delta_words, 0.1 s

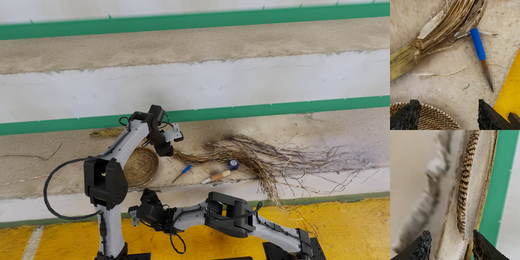R -243 824 366, -48 36 80, -23 -93 28, 39. L -143 698 514, 28 95 14, 40 2 -91, 51. Camera 846, -2 74 67, 100 3 0

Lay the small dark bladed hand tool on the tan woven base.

R right 13 up 14 near 5 cw 2 tipleft 1 open 1 L right 2 near 9 tipnear 2 close 1
